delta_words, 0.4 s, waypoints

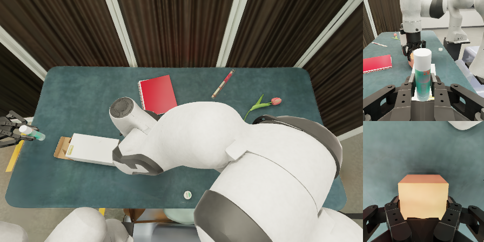R -168 806 239, 0 100 -2, 42 -1 -91, 62. L -530 641 226, 94 33 -8, -9 0 -100, 23. Camera 863, 0 92 39, 100 0 0

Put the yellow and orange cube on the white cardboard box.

R left 30 up 89 near 4 tipaway 1 ccw 15 close 40 L right 0 tipaway 0 close 23
